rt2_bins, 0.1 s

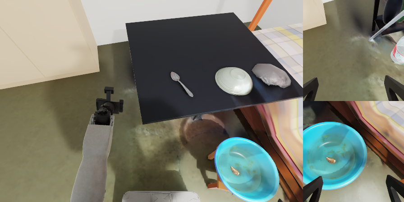R 118 -502 668, 64 -46 -61, -47 -87 16, 89. L 605 280 689, 80 5 -60, -3 -99 -12, 89. Base. Camera 159 62 1394, 54 0 -84, 0 -100 0

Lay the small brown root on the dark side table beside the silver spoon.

0 128 128 127 128 128 128 3 128 128 127 128 128 128 2 128 128 128
